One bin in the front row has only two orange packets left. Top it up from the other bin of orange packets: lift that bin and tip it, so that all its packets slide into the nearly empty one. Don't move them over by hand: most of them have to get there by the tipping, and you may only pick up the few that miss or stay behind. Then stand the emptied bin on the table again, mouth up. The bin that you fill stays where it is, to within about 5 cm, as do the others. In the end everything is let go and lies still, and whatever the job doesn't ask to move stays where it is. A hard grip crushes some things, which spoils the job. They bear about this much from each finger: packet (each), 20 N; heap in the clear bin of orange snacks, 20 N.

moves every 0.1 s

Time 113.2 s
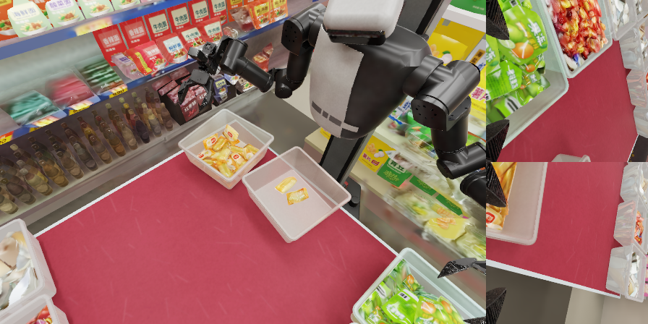C552 R445678451460559430413499549093e547672487 L627681280420558487483499598092e671660372

R504509499502503495480
R508517499503506489480
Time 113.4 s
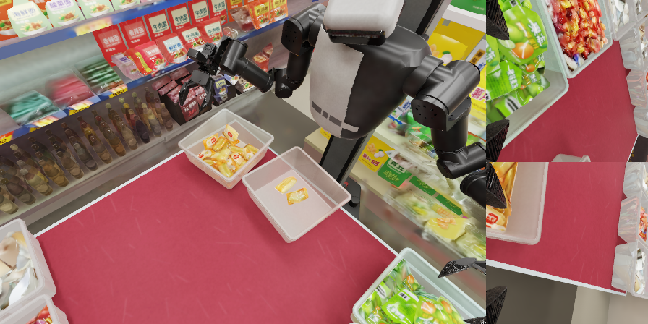C552 R445680452459561432414501552090e547672487 L627681280420558487483499598092e671660372

R512523495505507485460e494493523
R513526495506507484468e489490529
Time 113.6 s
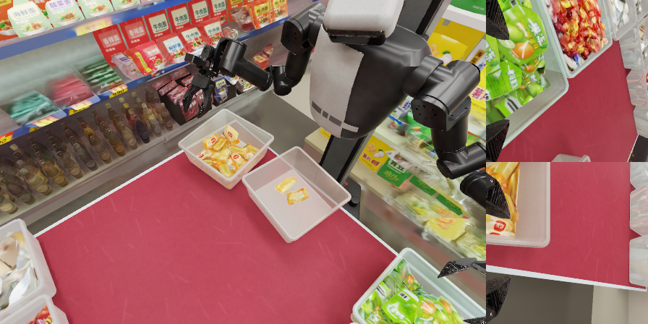C552 R448686451463568437420511558062e544670492 L627681280420558487483499598092e671660372

R513523496506505487477
R510518497504504490490
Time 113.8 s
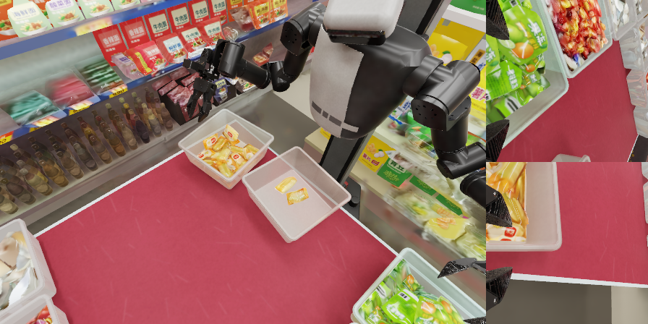C552 R450690451467574441423516562048e542669495 L627681280420558487483499598092e671660372

R506510498502502494500
R502504499e497497507
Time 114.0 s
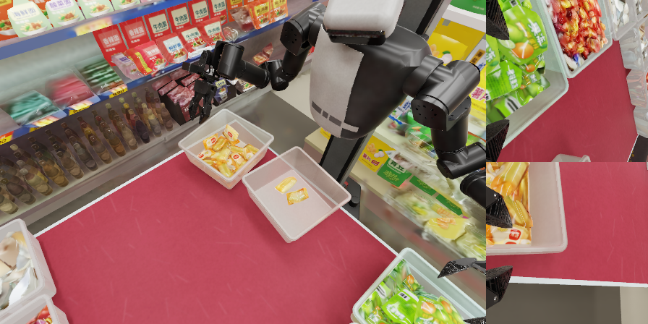C552 R451692450469575442424517563046e541668496 L627681280420558487483499598092e671660372

Re499498506
hold
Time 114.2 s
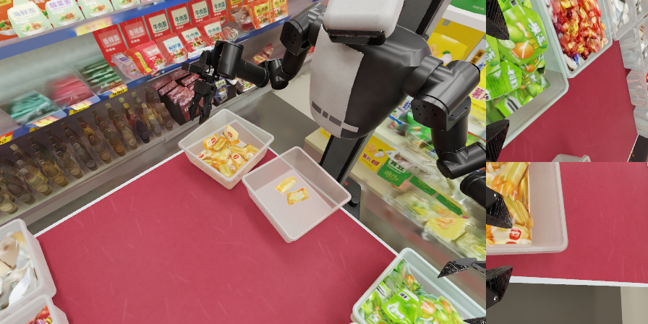C552 R451692450469576442424518563046e541667497 L627681280420558487483499598092e671660372

hold
hold
R499511496
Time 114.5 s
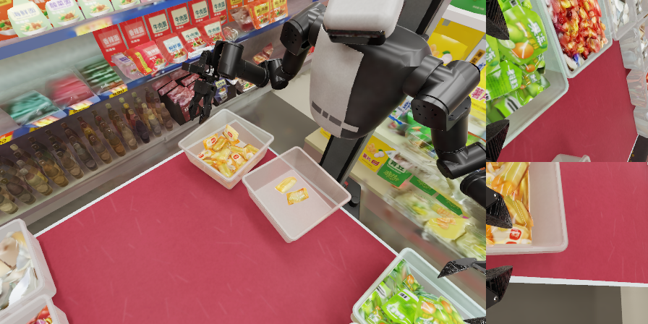C552 R451692450469576442424517563046e541667497 L627681280420558487483499598092e671660372

R496522493
R495534488
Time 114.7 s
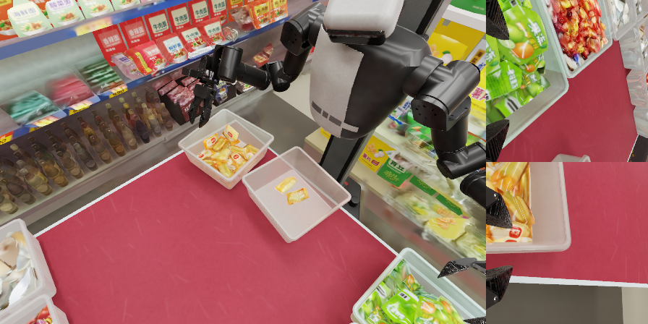C552 R450698449469576443424516563046e543669494 L627681280420558487483499598092e671660372

R494539486
R497537486
